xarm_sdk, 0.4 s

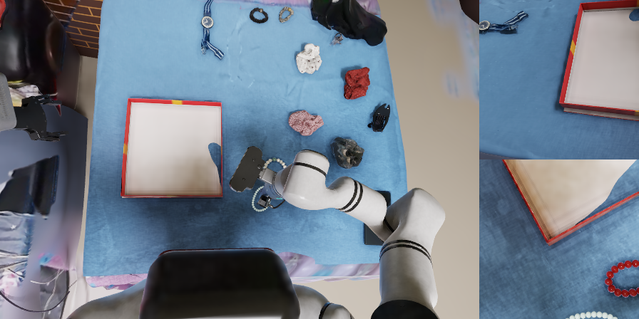R 230 -158 65, 2 3 -100, 88 -47 0, 0. L 388 324 172, 31 -42 -85, -95 -19 -25, 63. Camera 149 5 861, 21 -12 -97, -2 -99 12
right.set_servo_cartesian([229.8, -158.4, 64.6, 179.7, -1.8, 62.2])
right.set_gripper_position(0)
left.set_servo_cartesian([388.4, 323.8, 171.9, -163.5, -27.1, -86.4])
left.set_gripper_position(839)

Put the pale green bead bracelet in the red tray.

right.set_servo_cartesian([220.0, -165.6, 28.0, 180.1, 0.0, 60.8])
left.set_servo_cartesian([388.8, 326.8, 171.8, -163.4, -26.6, -86.4])
left.set_gripper_position(850)
